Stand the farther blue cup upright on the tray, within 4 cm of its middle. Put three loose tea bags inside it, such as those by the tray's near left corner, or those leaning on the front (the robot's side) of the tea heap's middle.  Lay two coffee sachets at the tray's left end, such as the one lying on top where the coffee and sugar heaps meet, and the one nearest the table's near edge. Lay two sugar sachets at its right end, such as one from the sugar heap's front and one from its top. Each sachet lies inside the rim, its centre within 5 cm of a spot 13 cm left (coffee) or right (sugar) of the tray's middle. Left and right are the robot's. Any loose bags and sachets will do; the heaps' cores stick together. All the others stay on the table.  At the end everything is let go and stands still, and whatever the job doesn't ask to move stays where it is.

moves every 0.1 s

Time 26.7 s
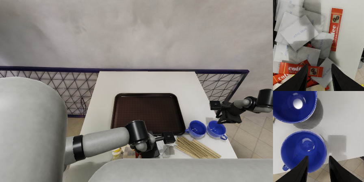C546 R608653348478597509519495598032e617542281 L522658309530595503517498401037e437582279

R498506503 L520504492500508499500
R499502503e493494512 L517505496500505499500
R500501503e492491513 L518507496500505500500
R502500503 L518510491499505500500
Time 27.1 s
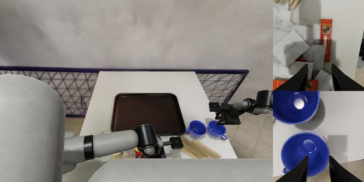C546 R607655348477597509519495598032e615541284 L529660306530595501509498400037e442584282

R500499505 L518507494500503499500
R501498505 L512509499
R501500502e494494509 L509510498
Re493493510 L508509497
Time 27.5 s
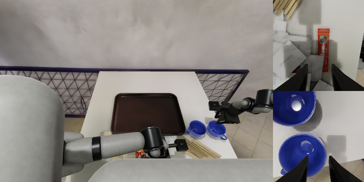C546 R607654349477597510519494598032e614540286 L533663306530595501508498400037e446586283

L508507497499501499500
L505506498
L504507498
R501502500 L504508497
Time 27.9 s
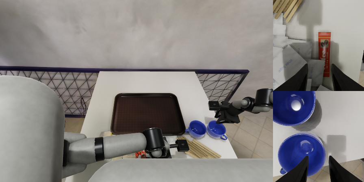C546 R607654349477597510519494598032e613539287 L535665307531595501507498400037e448587283

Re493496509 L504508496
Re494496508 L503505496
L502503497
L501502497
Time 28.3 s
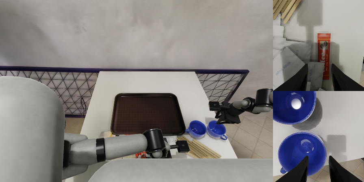C546 R607655349478597510519494598032e612538289 L535666306531595500507498400037e449588283

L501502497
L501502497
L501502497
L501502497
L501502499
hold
